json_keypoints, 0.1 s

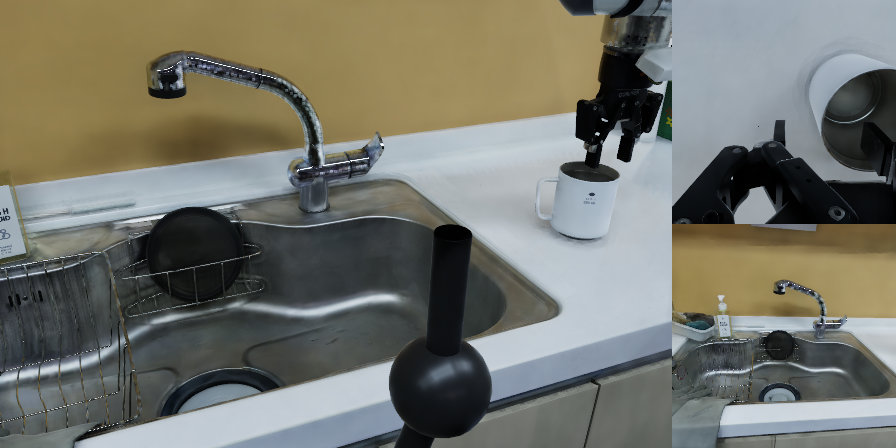R 608 -311 405, 1 -1 -100, -1 100 -1, 60. Camera -45 417 742, 82 -35 -45, -39 -92 0
{"arm": {"points": [607.0, -310.3, 525.1, 608.7, -351.2, 405.5, 607.6, -271.4, 404.8]}}

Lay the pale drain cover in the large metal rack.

{"arm": {"points": [604.5, -267.0, 561.3, 603.7, -321.0, 441.3, 604.0, -212.9, 441.3]}}
